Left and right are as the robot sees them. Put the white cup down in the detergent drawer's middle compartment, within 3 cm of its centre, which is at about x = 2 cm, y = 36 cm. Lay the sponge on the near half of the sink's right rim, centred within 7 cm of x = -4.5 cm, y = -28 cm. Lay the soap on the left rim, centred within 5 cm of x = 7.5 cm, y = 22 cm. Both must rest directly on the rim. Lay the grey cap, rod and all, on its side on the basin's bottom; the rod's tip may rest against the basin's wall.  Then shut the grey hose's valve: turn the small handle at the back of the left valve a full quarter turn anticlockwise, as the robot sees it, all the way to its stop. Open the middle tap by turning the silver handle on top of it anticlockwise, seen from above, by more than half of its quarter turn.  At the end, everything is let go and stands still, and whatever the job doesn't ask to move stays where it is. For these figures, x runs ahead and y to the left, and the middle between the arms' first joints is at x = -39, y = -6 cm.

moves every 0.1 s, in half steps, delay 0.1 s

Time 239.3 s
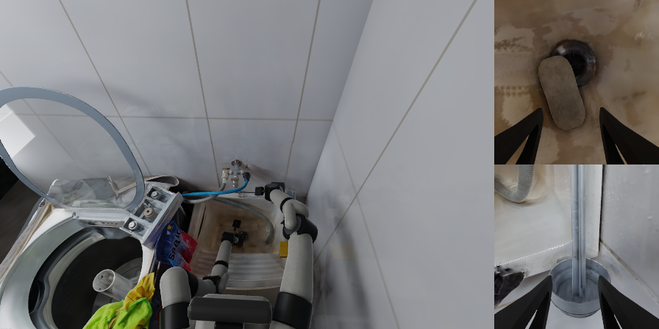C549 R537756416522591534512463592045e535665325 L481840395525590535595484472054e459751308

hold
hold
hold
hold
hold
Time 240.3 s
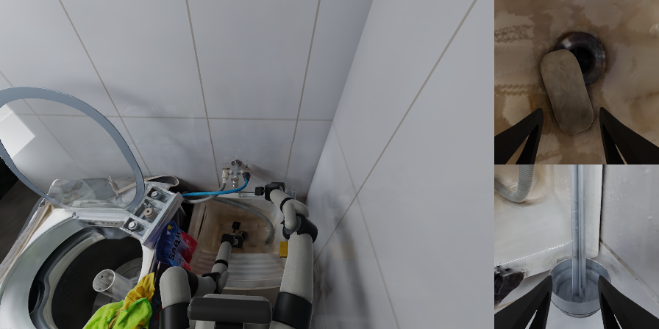C549 R537756416522591534512463592045e535665325 L480845395524591535595486472054e459750310

L500508504
L500512500
L502512500
L502508502
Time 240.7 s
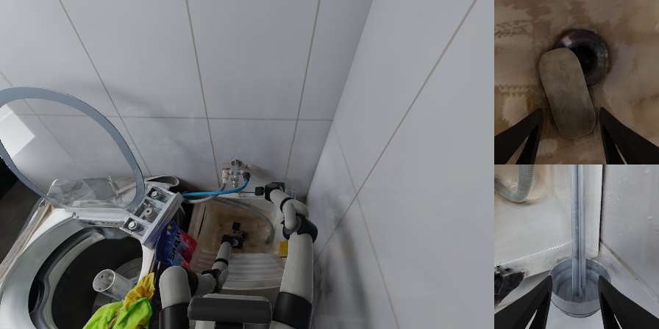C549 R537756416522591534512463592045e535665325 L479848394523591535595486472054e459748313

L502504504
L500504504
hold
L502498504
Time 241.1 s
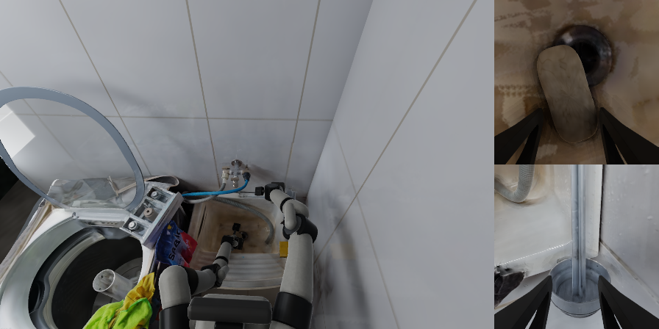C549 R537756416522591534512463592045e535665325 L479849394523591535595486472054e459745317

hold
hold
hold
hold
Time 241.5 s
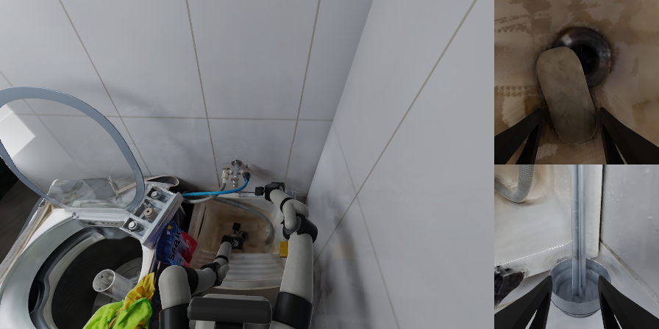C549 R537756416522591534512463592045e535665325 L480849395523591535595486472054e459744318

L500498502500500500476
L500498500500500500476
L500500500500500500488
L500502500500500500488
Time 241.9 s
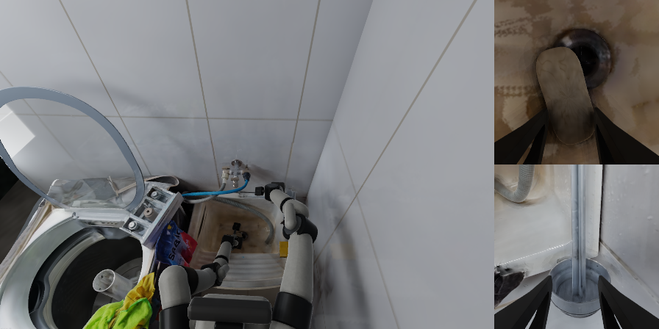C549 R537756416522591534512463592045e535665325 L480849395523591535595486472043e459744317

L498502496498498500488
hold
hold
L498498498
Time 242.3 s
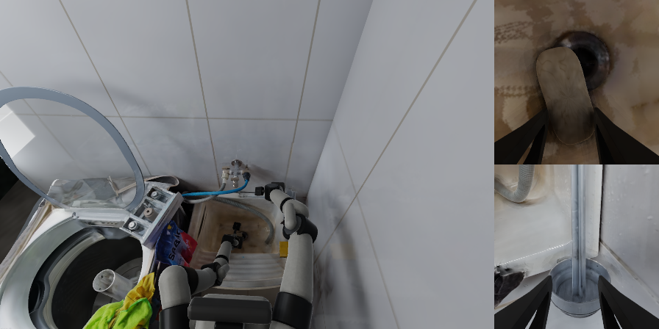C549 R537756416522591534512463592045e535665325 L480849395523591535595486472043e459744317

L500492504
L502484506
L502476508
L504468508
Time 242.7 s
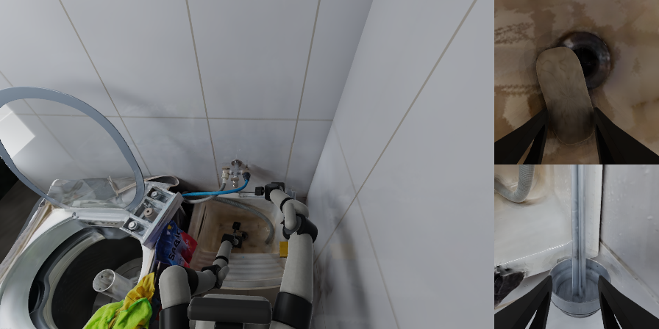C549 R537756416522591534512463592045e535665325 L480847396522591535595487473043e459746315

L504468500
L506482496
L506496496
L504502496
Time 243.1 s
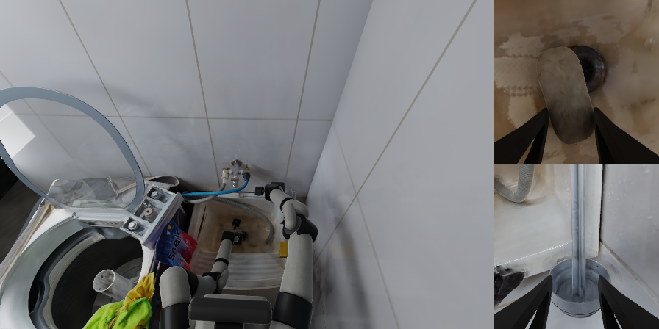C549 R537756416522591534512463592045e535665325 L479841397521591536596488473043e459749311

L506500496
L508498498
L506502496
L506500500
L504498502
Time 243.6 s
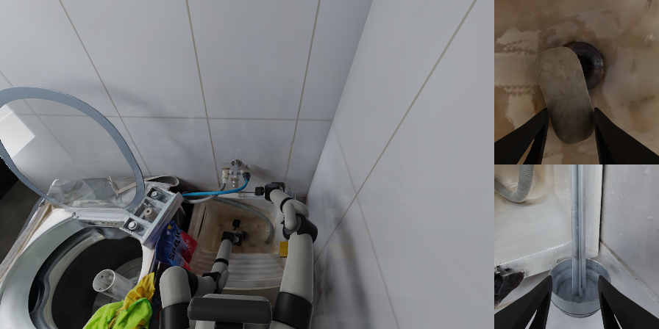C549 R537756416522591534512463592045e535665325 L480842397522591535595487473043e458750310

hold
L479500491496514502490
L457504480492528504490
L429506480490532509490
L423504484491528511490
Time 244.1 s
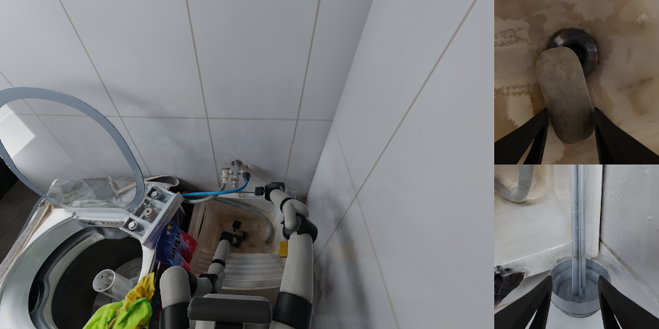C549 R537756416522591534512463592045e535665325 L477843393527592527591485461043e454751310

L450498495496518508490
L464496500498516506490
L470500496496518504490
L464500496494516506490
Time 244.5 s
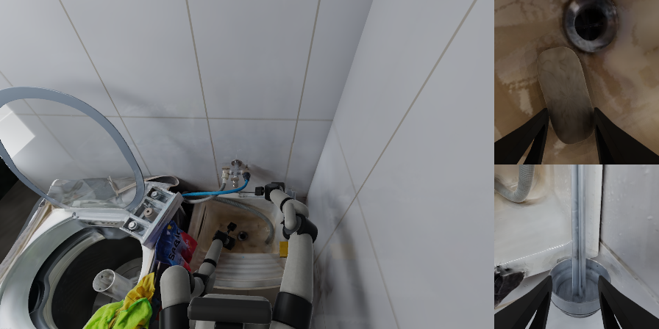C549 R537756416522591534512463592045e535665325 L468843390527594519585486449043e445750310

L466502496496512506490
L478506497498508502490
L484508499
L484508501
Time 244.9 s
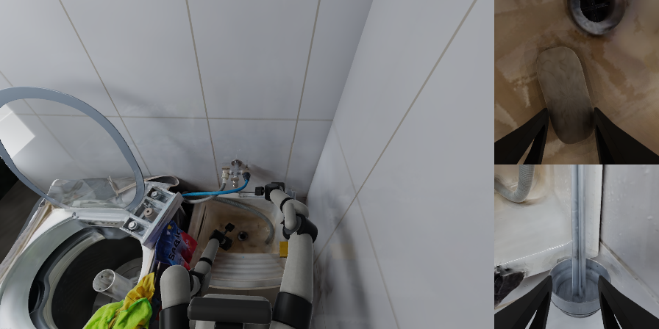C549 R537756416522591534512463592045e535665325 L464844389527595515581486443043e441749311

L486508503
L486510501
L486508503
L490504505
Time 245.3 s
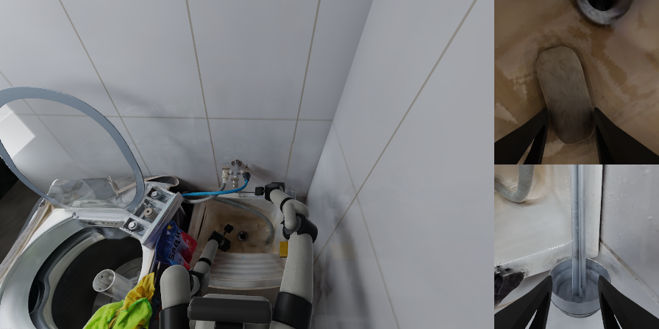C549 R537756416522591534512463592045e535665325 L462846388527595514581486443043e441749311

L490500507
L492498506
L494498506
L494498506
L494498504
